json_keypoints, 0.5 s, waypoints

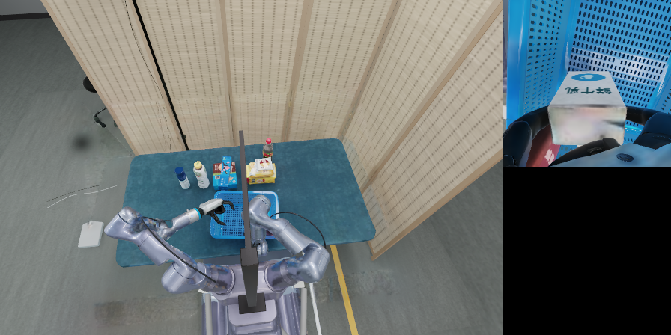R 304 -39 130, -3 -4 -100, 99 14 -4, 61, tips 7 86 128, -1 137 143, -14 79 95, -27 82 77, -43 81 68. L 295 83 202, -47 -77 -43, 84 -54 5, 74, tips 8 80 132, 23 142 144, 25 77 89, 38 78 75, 54 78 64. Camera -197 0 1331, 56 -4 -83, -8 -100 -1
{"right": {"points": [308.1, -34.8, 249.4, 263.9, -44.6, 131.1, 344.4, -33.6, 128.0], "thumb": [7.1, 86.2, 127.7], "index": [-0.8, 137.0, 142.9], "middle": [-13.8, 78.9, 95.5], "ring": [-26.6, 82.1, 76.7], "little": [-42.6, 80.5, 68.0]}, "left": {"points": [351.4, 175.3, 253.9, 334.2, 57.5, 204.6, 255.1, 108.8, 199.8], "thumb": [8.4, 80.1, 132.3], "index": [23.4, 141.7, 143.7], "middle": [25.0, 76.9, 88.6], "ring": [38.3, 77.6, 75.2], "little": [53.6, 77.8, 64.0]}}

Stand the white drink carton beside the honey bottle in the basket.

{"right": {"points": [298.6, -35.9, 226.0, 266.5, -47.2, 107.1, 326.0, -39.0, 105.4], "thumb": [7.0, 86.0, 127.9], "index": [-0.8, 137.4, 142.9]}, "left": {"points": [351.5, 175.4, 253.9, 336.5, 56.1, 204.8, 252.9, 110.3, 199.8], "thumb": [8.3, 80.8, 131.8], "index": [23.5, 140.9, 143.8]}}
